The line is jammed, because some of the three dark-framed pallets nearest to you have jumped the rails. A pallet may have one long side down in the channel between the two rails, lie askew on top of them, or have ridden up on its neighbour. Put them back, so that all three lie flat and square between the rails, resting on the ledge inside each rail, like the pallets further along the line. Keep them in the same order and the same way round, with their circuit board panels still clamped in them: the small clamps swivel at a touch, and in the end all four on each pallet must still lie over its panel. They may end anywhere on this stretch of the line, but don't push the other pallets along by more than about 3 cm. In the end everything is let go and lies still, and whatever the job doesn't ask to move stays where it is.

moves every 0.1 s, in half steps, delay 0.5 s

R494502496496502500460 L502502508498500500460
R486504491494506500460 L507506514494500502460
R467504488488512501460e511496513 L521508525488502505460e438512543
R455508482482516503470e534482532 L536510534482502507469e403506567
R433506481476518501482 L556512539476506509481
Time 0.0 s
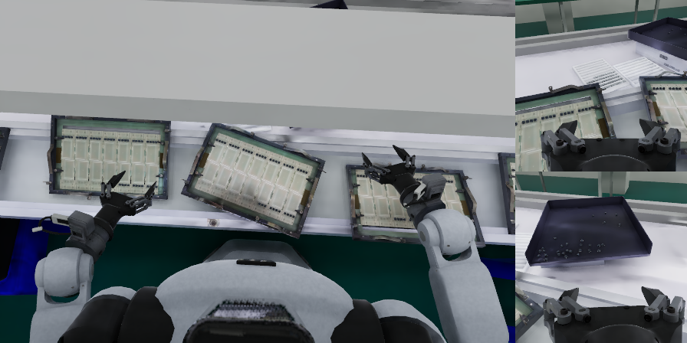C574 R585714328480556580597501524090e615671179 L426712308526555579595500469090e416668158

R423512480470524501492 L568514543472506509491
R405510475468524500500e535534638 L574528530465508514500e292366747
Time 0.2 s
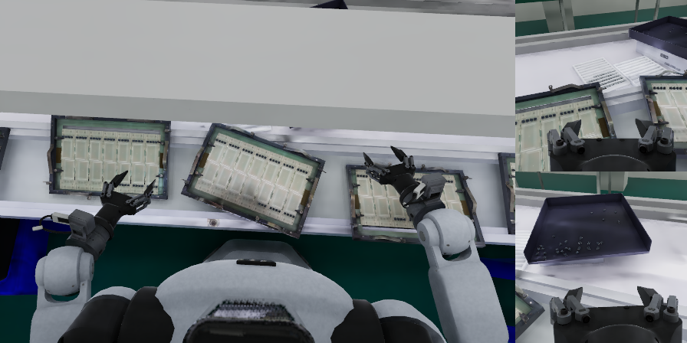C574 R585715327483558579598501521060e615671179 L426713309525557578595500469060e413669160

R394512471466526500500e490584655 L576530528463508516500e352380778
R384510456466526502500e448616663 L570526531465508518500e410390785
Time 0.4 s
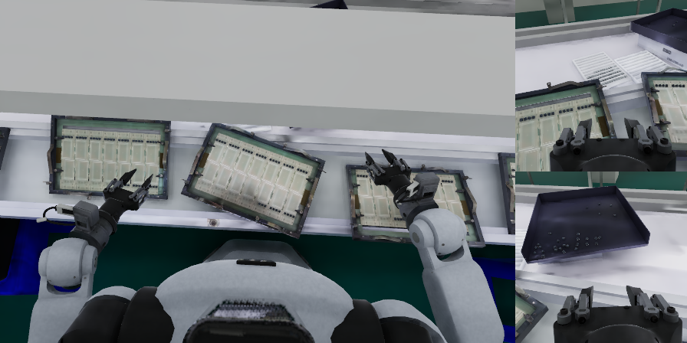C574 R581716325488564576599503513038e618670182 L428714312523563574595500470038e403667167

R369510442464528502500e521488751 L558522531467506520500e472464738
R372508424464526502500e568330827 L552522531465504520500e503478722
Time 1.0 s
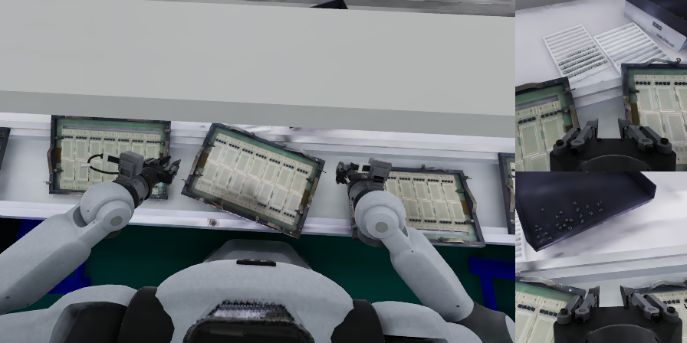C574 R556720318502583556598509484031e622679219 L448719322522582553594497467030e365648222

R562518413479528473500e478334623 L503504526479506525500e529438639
R552506457491514480500e487402557 L489498523489504521500e520448587
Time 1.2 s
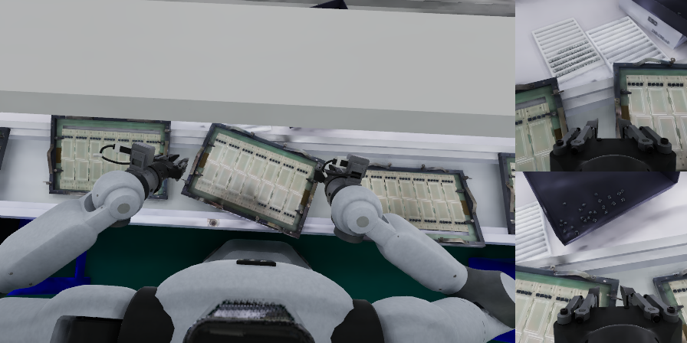C574 R542719315497586551598514483031e625673239 L453720323522585548594494466030e365649234

R520500491498500492500 L487496519499502512500e508472536
L494500504
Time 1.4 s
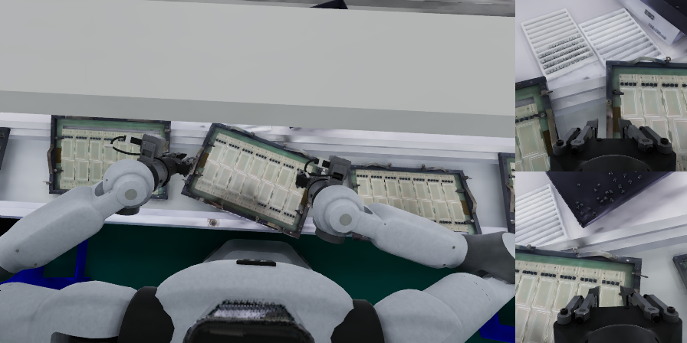C574 R534721307497591541596514477031e625660258 L458722324522589541594492467030e367649245

hold
hold
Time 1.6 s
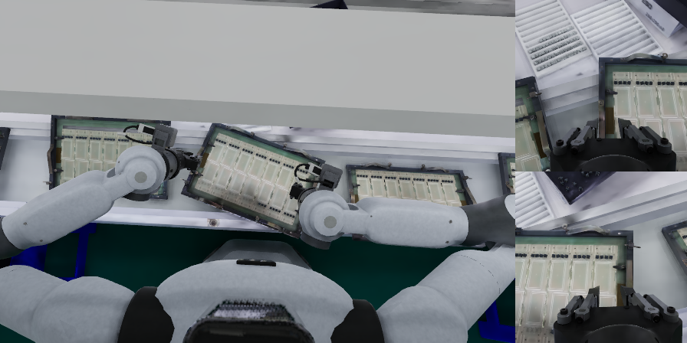C574 R539723297509594533594503465031e623646270 L460723325517593533594495465030e369645256

hold
R498506500 L500506500
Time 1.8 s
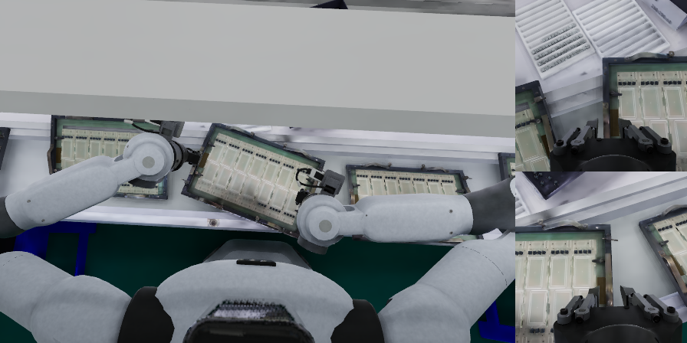C574 R542723296512594532593500464031e622640274 L459723327512594532594500465030e370642262

R498512500 L500512500
R498528500e491486514 L502530498
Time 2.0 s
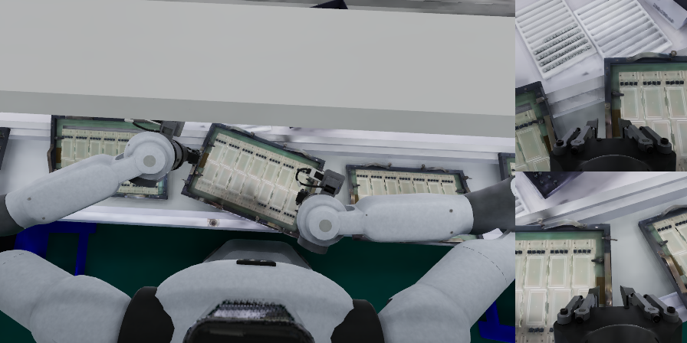C574 R542723296512594531594499465031e622640274 L459723327512594532593500465030e370641262

R498540500e487484519 L502542496
R504540502 L502544494e502494508
R504538502 L500540496e503490512
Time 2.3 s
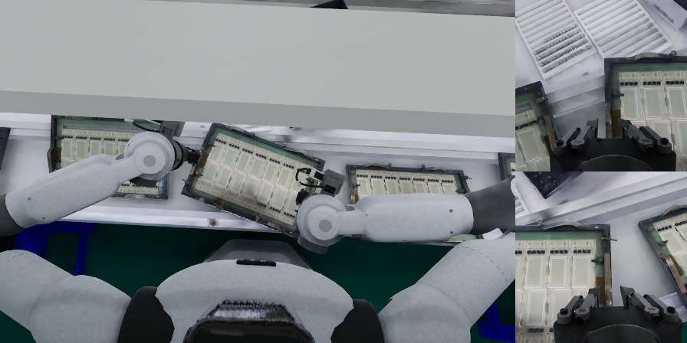C574 R541723296513594532594499465031e622640274 L458723327512594532593500464030e370642262

R502532498 L498532500
R500526496e489490515 L500526498
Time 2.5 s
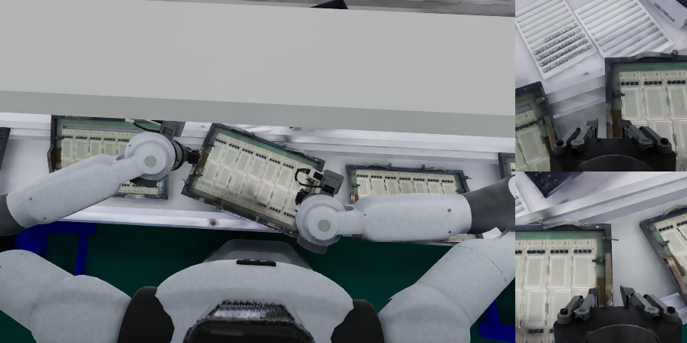C574 R541726296512594532594500465031e621639275 L458725328512594533593501464030e371642262

R500518498e489482517 L502518498
R504510502 L502512498
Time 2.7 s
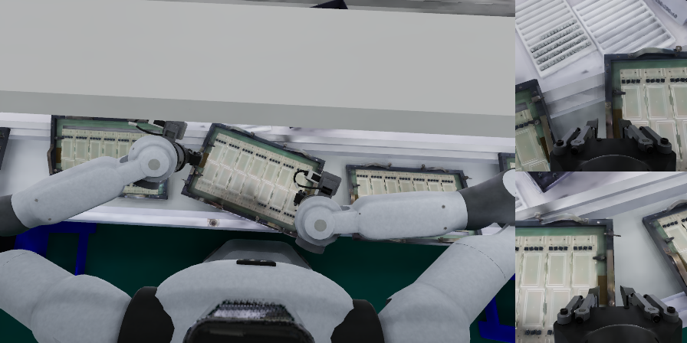C574 R541730297512594532594500465031e620639277 L459730327512594532593500464030e371642263

R502506500502502500470 L502506498500498498471e500486508
R500502500502500500470 L502504498500500498471e500486506
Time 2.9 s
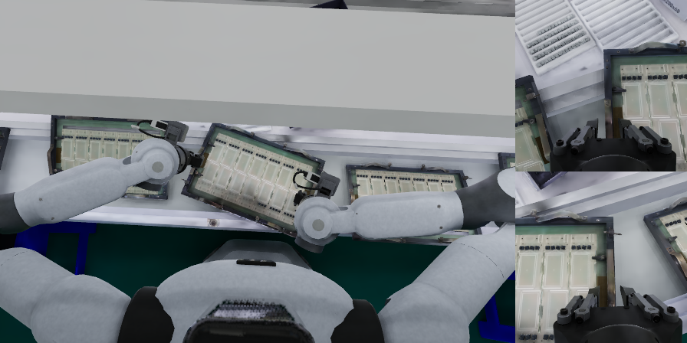C574 R541733296512594532594499465031e620639277 L458733327512594532593501464030e371642264

R500502496498500500482 L498500502500500500482
R498500498498500502490 L498500500500500500489
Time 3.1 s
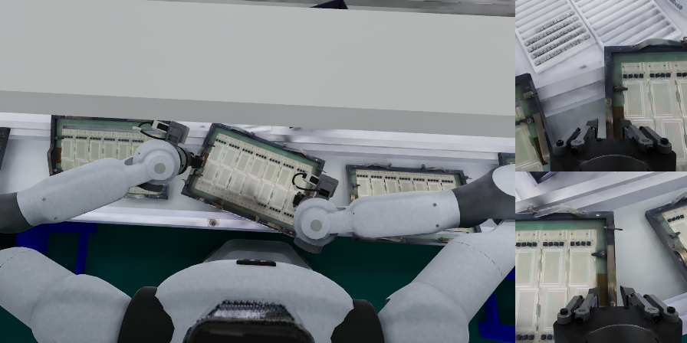C574 R541735296512594531594500465031e619638279 L458735327512594532593501464030e372642264

R498500498500500502490 L498500500500500500489
R498500498500500500490e496496504 L498500500500500500489
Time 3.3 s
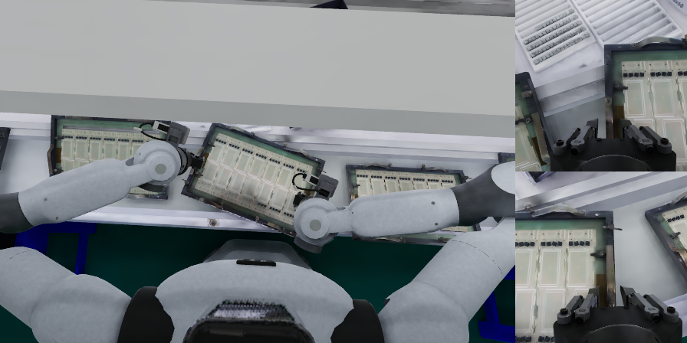C574 R541735297513594532593500464019e619638279 L459736327512594532594500465019e372642265

R498496498 L498496500
R498492498 L498492500
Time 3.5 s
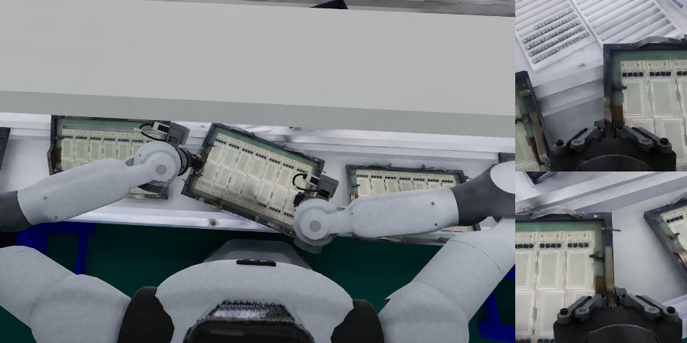C574 R542736297513594532593499464011e619638279 L459736327512594532594500465012e372641265

R500484508498494502490 L496484492498494502490
R505476516498488502490e513458489 L493476486498490502490
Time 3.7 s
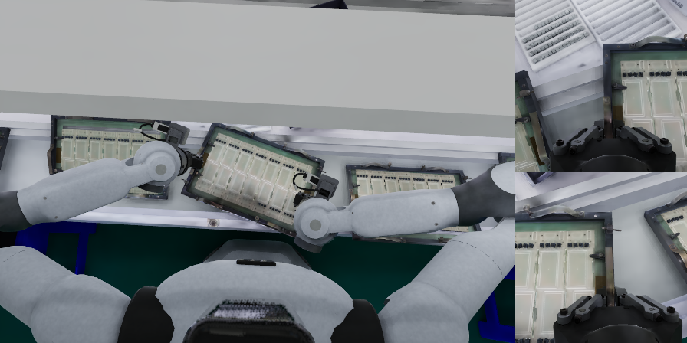C574 R542736297513594532593500464011e619638279 L459736327512594532594500465012e372641265

R507476528500486502490e517452485 L495476486500486502490e498480504
R508480532500482502490 L493480482500482502490e498482504
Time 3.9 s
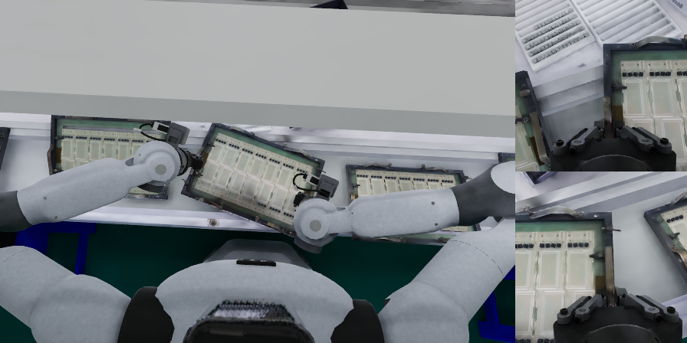C574 R541736296513594532593499464011e618638279 L459736327513594532594499465012e372641265

R508488532498482502490 L495486478498482502490
R507490530498484500490 L495490476498482500490
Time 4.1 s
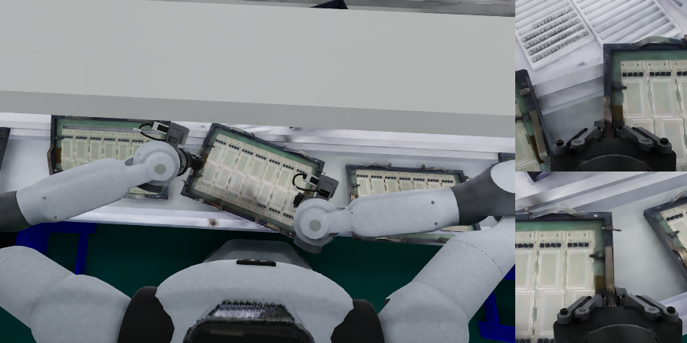C574 R541735296512595530594499466011e619636279 L458735325511595530594499466012e371640265

R508492532498484500490 L497492476498482500490
R506494532496482500490 L497494474498482500490
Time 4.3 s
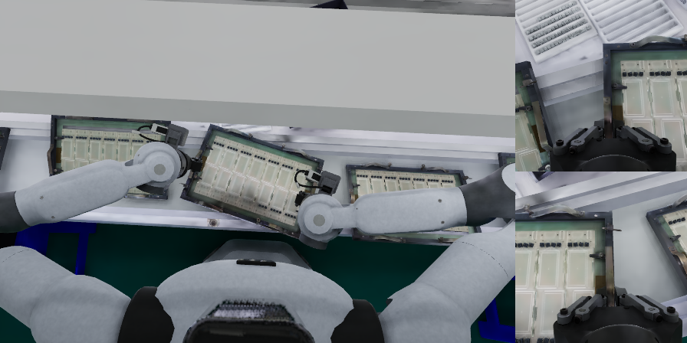C574 R542733298510595530596499471011e621632277 L457733322509595529596500471012e371639265

R505494530498486500490 L499494480498486500490
R505496526498490500490 L501496484498488500490
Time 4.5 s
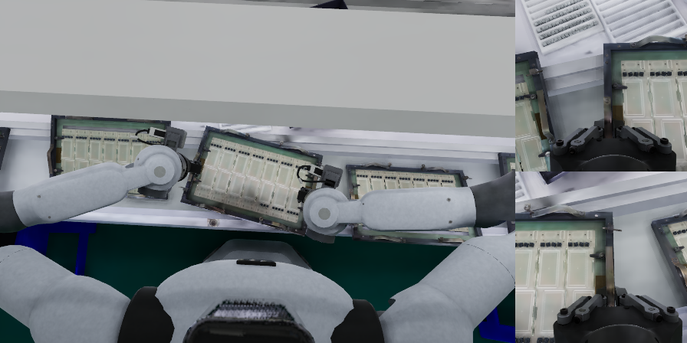C574 R543732300507596529598500478012e623629275 L457732319506596528598500478012e371638265

R505496520500492500490 L502496492500492500490
R503494516 L502496498502494500490
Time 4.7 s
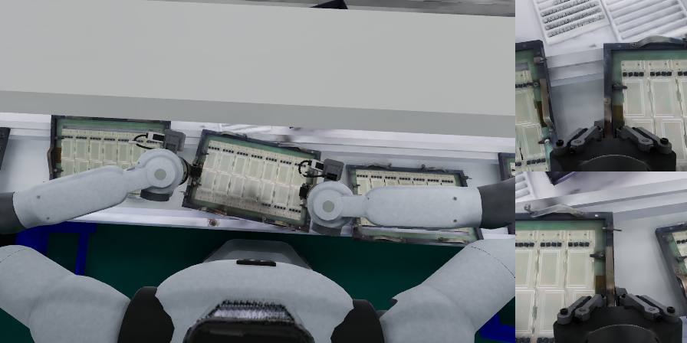C574 R543732303505596528599499485012e624628273 L456732316504596527599500485012e371638265

R502494510 L502496500e502490508
R500494508 L500496504e502490508
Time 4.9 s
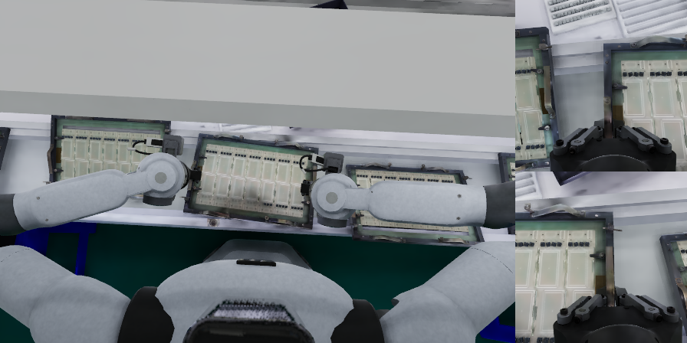C574 R543732305503596526600499491012e625626272 L456732313503597526600500490012e371639265

R500494508 L500494508
R500494506 L500496506
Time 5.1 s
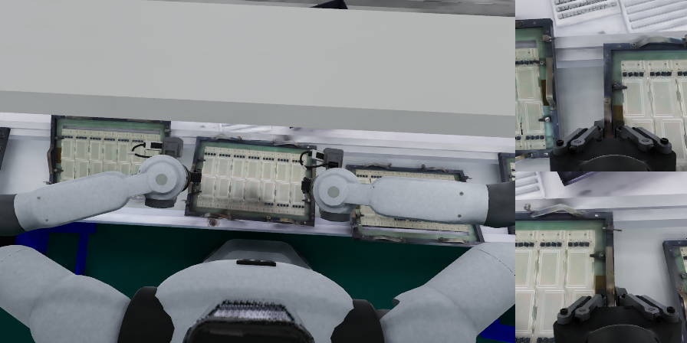C574 R544732306502597525600499494012e625626272 L456732312502597525600500493012e371639266

R500494506 L500496506
R500496506 L500496506
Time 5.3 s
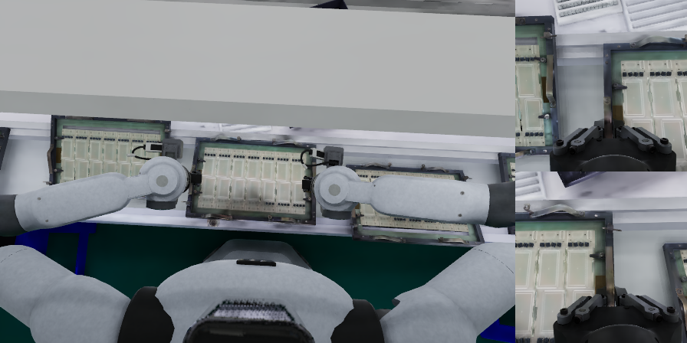C574 R544732307502597525600499494011e625626271 L456732311501597525600500495012e372638266

R500496504 L500496504
R500498504 L500498504
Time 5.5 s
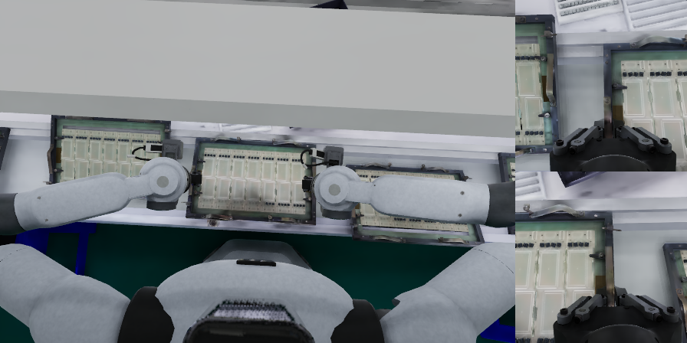C574 R544732307502597525600499494011e625626271 L456732311501597525600500495012e372638266

hold
hold
hold
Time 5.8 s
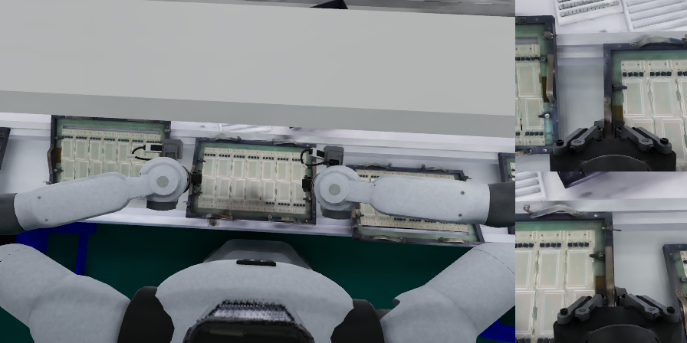C574 R544732307502597526600499494011e625626271 L456732311501597526600500495012e372638266

R500502502 L500504500
R500506502498498500490 L500508500
R500512500 L500516498
R500518498 L500520496498500498490
R500518496 L498518496
R498514498 L498516498
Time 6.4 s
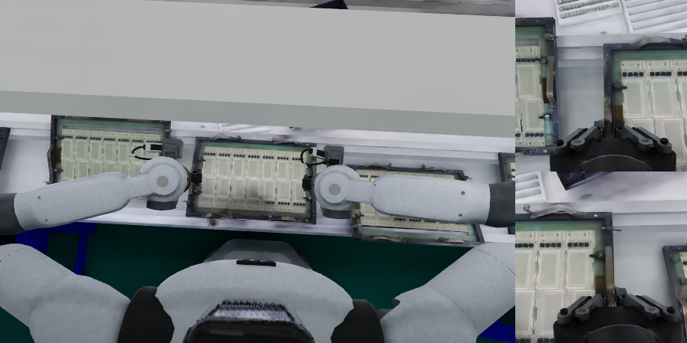C574 R544732308502596526600499494011e625625271 L456732312501596526600500495012e372638266

R498510502 L498510500
R498508504 L498508502
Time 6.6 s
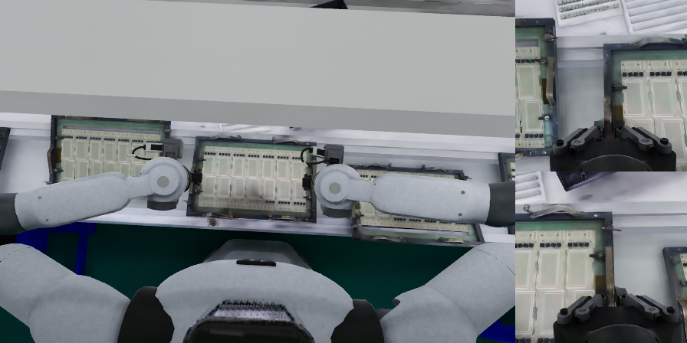C574 R544732309502597526600499495012e625626272 L456733312502596527600500495012e372638267

R500506504 L498506504e505492512
R500506504 L500506504e505490512
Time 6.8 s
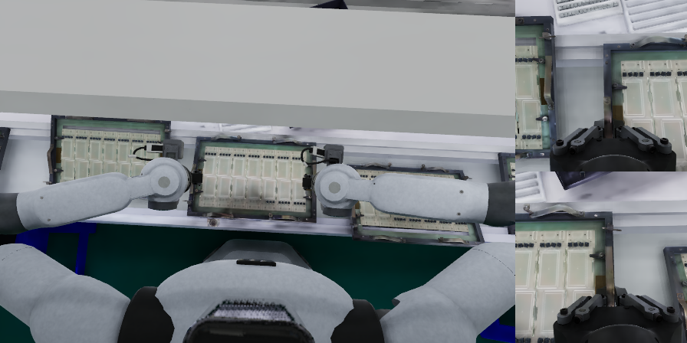C574 R544734309502597526600499495012e625626272 L456734312502596526600499495012e372638267

R500508500504500500490 L498508502502500502490
R500510498508500500490 L498510498506500502490
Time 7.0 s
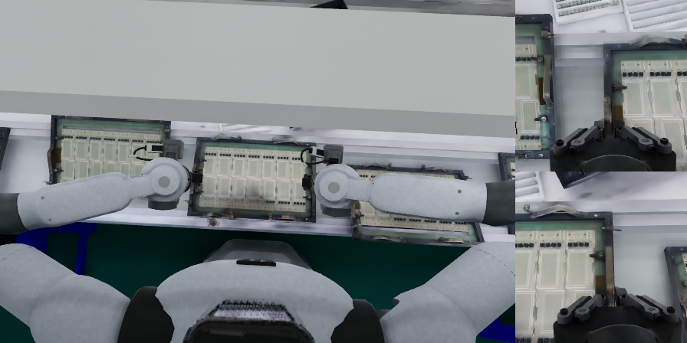C574 R544735309502597526600499495012e625627272 L456735313502596526600499495012e372639267

R498510496508500500490 L498510498508500500490
R498510496508500500490 L498510496508500500490
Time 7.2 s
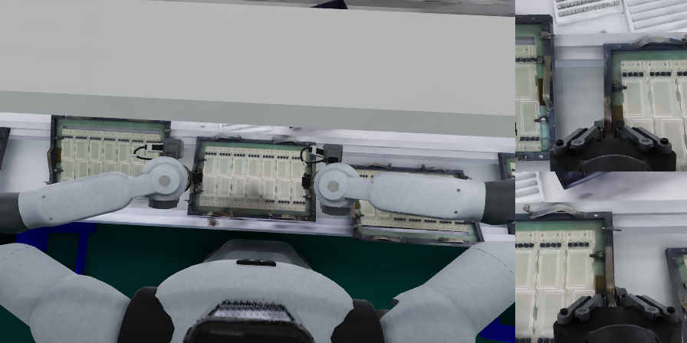C574 R544735310502597526600499495012e625627272 L456735313502596526600499495012e372638267

R500510494506498500490 L498508496506500500490
R500508492506498498490 L498508494506500500490
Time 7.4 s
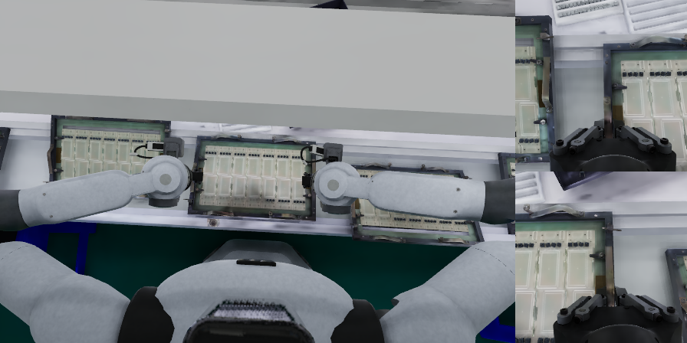C574 R544735310502596527600499495012e625627272 L456736314502596527600499495012e373638268

R500506494 L498506494
R498504494e502510498 L498504494
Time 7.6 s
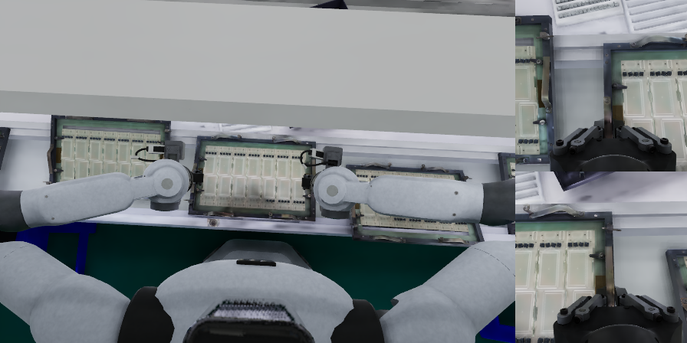C574 R544736310502595530600499494012e625628272 L456737314502595530600500495012e373638268

R498504494e502510496 L498502496
R498502496 L498502496
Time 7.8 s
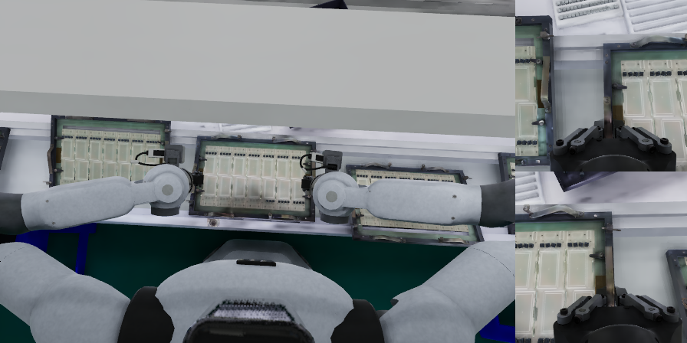C574 R544737310502595533600500495012e625629272 L456737313502595532600500495012e372639267

R500502496
hold
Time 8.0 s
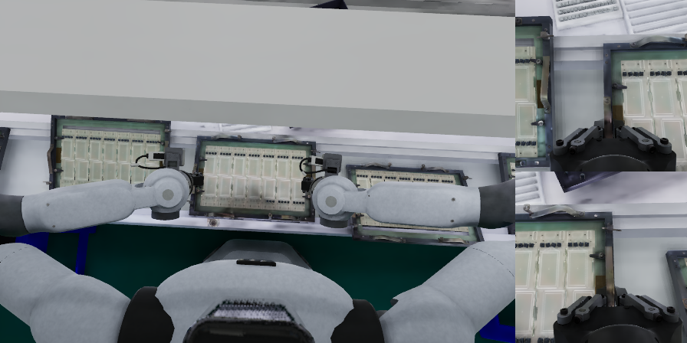C574 R544737310503594534600499494011e625629273 L456738313502594534600499495012e372639267

hold
hold
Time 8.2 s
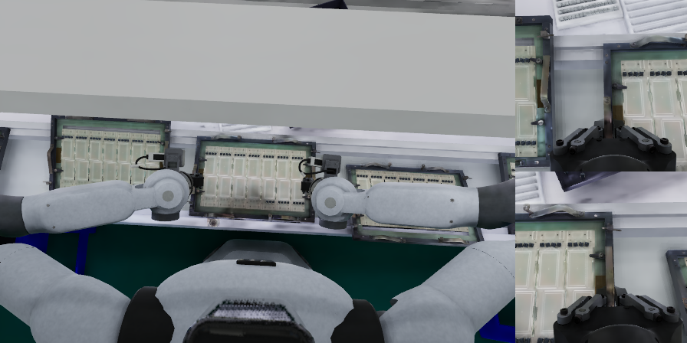C574 R544737310503594534600499495011e625630273 L456738313502594534600500495012e372639267

R500502498498500500519 L500500500500500500518
R500500498498500500519 L500500500500500500518
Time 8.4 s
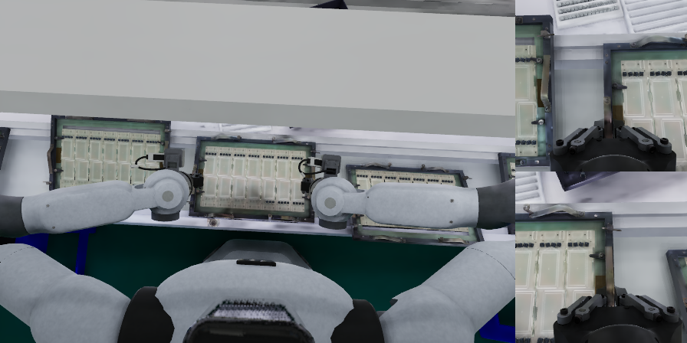C574 R544738309503594534600499495011e625630272 L456738313502594534600499495012e372639266

R500500500500502500516 L500500498498500500515
R502502498500502500505 L502500498498500500505
R502504498
hold
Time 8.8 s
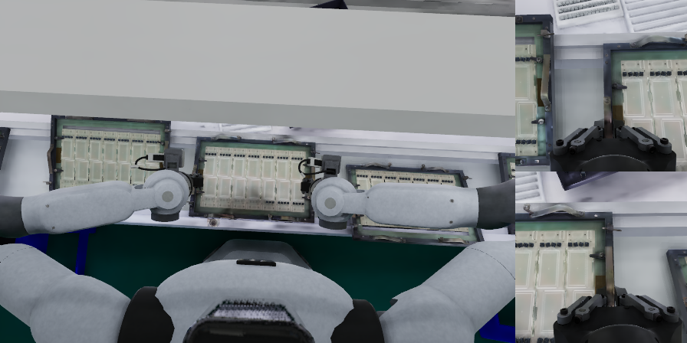C574 R544738309503594534600499495014e625630272 L456738313502594534600500495014e372639266

hold
R502490500 L502490500
